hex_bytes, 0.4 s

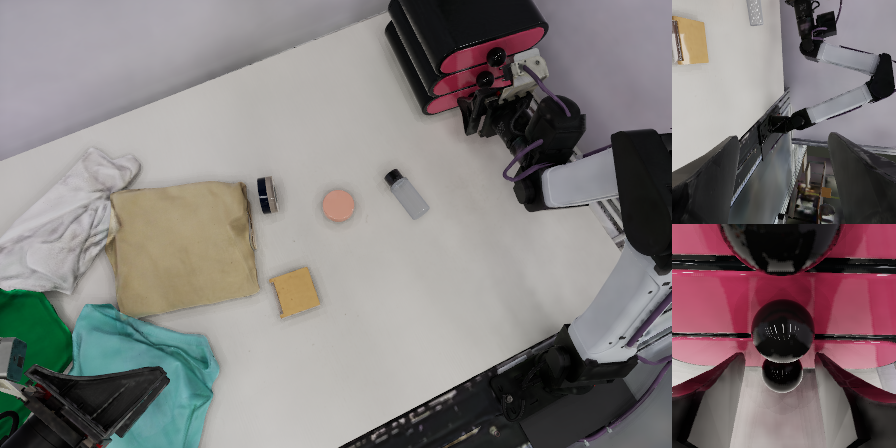R 256 698 483, -34 19 92, 94 -1 35, 54. L -208 537 -1, 56 25 79, 27 -96 11, 63. Camera 751, 0 95 32, 100 0 0

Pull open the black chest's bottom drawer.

8008037FF7FD8078095D78008008008008008003F6
